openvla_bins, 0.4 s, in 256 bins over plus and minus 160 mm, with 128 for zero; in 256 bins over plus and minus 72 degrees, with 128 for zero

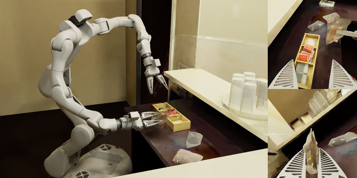R 148 174 1723, 94 -11 31, 26 82 -50, 40. L 171 11 1944, 31 94 -16, -84 19 -50, 119. Camera 870, 0 -94 -34

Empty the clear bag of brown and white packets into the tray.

127 127 128 50 137 102 77 128 129 128 128 128 128 255
